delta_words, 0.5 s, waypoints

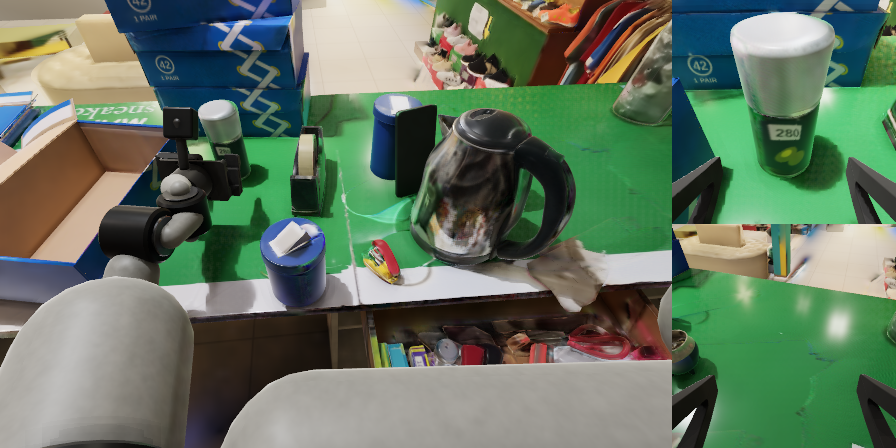R 607 207 398, -40 30 87, 91 2 42, 89. L -216 358 479, 4 28 96, 100 0 -4, 79. Base. Camera 445, 0 74 67, 100 0 0

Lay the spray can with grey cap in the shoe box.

R right 0 tipaway 0 L down 4 near 2 tipaway 1 open 1 B500500500
